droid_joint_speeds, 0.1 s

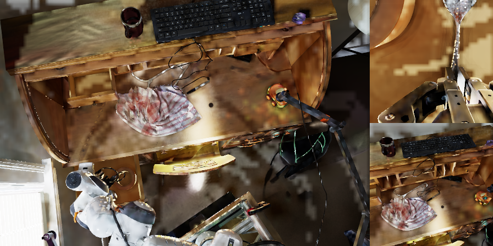R joints 38 60 -8 -93 13 153 6, 560 330 -148, 0 0 -100, -28 96 0, 12. Camera 291 -42 1385, 19 -12 -98, -54 -84 0

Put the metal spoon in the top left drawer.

[0.01, 0.00, -0.01, 0.01, 0.00, -0.02, 0.01, 0.97]
